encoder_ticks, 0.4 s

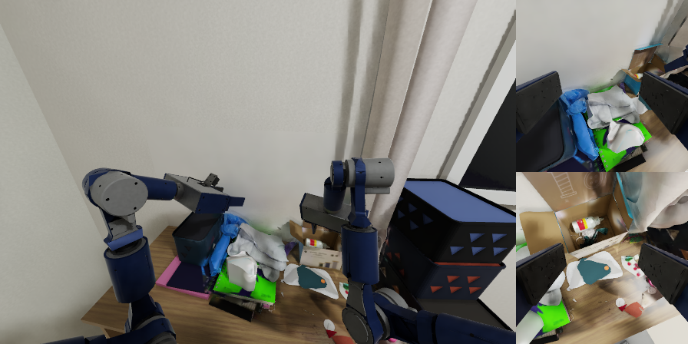R joints -46 114 80 -108 -43 129 18, 537 -229 209, 39 -24 -89, -52 -85 0, 79. L joints -127 -126 121 -125 11 114 6, 564 84 333, 68 -53 -50, -61 -79 -1, 85. Torso joints 444. Base. Camera 106 0 621, 91 0 -41, 0 -100 1
1529,3347,2961,823,1557,3521,2258,79,608,615,3421,622,2169,3342,2114,85,444,0,0,2048

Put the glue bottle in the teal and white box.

done
